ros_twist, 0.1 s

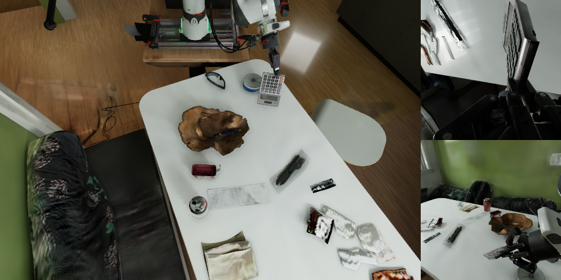R 395 379 153, 72 27 -64, -69 11 -72, 13. Camera 1101 66 878, -45 1 -89, 1 100 0

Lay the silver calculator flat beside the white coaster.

twist: {linear: {x: -0.061, y: 0.076, z: -0.077}, angular: {x: 0.04, y: -0.06, z: 0.35}}
gripper: {position: 0.000}
